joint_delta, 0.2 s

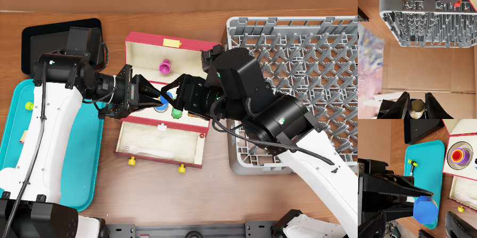R joints 37 81 85 -44 -22 55, 285 36 335, 37 73 -57, 4 -63 -78, 50. L joints -5 93 90 -76 60 -103, 292 72 298, 0 -87 -50, 100 0 -1, 12. Camera 32 36 907, 33 -1 -94, -2 -100 1

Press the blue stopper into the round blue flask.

R504499491511508514501 L501501499501497503495
